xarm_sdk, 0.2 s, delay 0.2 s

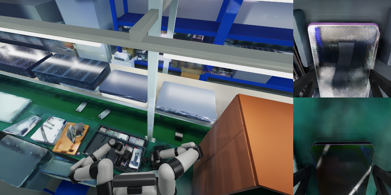R 238 -129 21, 1 2 -100, 99 11 2, 89. L 282 135 58, -1 0 -100, 40 92 -1, 75. Camera -104 -43 1264, 67 -3 -74, -4 -100 0
right.set_servo_cartesian([237.7, -128.6, 21.5, 179.1, -1.0, 96.6])
right.set_gripper_position(836)
left.set_servo_cartesian([281.6, 134.6, 58.1, -179.7, -0.2, 156.5])
left.set_gripper_position(710)

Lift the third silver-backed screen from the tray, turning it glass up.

right.set_servo_cartesian([236.5, -127.4, 30.6, 179.1, -1.0, 96.6])
right.set_gripper_position(846)
left.set_servo_cartesian([281.2, 133.8, 67.2, -180.0, -0.2, 156.5])
left.set_gripper_position(594)
